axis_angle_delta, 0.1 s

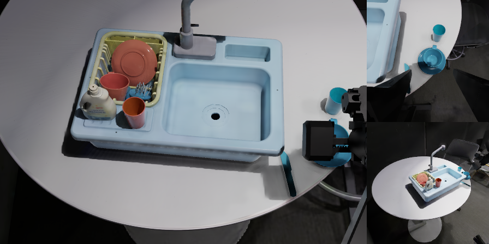R 506 -243 133, 53 1 -85, 2 -100 -1, 70. Camera 143 17 799, 50 3 -86, 4 -100 -1

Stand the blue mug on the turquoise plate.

done
